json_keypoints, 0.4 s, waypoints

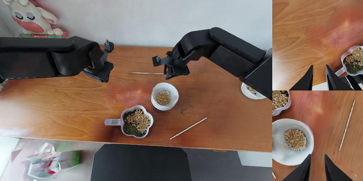R 530 -109 142, 3 26 -97, 98 16 8, 25. L 496 153 168, 13 -6 -99, -43 -90 0, 23. Base. Camera 216 24 567, 49 0 -87, -1 -100 0
{"right": {"points": [525.8, -140.2, 258.1, 507.8, -112.7, 140.5, 552.1, -105.4, 144.0]}, "left": {"points": [480.5, 160.1, 287.0, 486.3, 133.1, 168.2, 505.1, 172.3, 168.2]}, "base": [0.0, 0.0, 0.000]}

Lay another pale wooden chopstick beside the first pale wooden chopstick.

{"right": {"points": [409.5, -210.1, 251.8, 380.1, -188.0, 135.3, 422.8, -171.5, 136.7]}, "left": {"points": [480.5, 159.9, 286.9, 486.3, 132.9, 168.1, 505.2, 172.3, 168.1]}}
